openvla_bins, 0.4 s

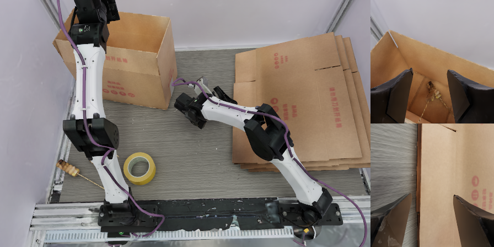R 168 -72 1039, 59 -44 68, 59 -34 -73, 63. L -269 -365 838, -20 -71 67, 97 -22 6, 51. Camera 963, -5 -47 -88

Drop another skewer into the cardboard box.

128 128 128 128 128 128 191 122 165 113 126 129 129 157
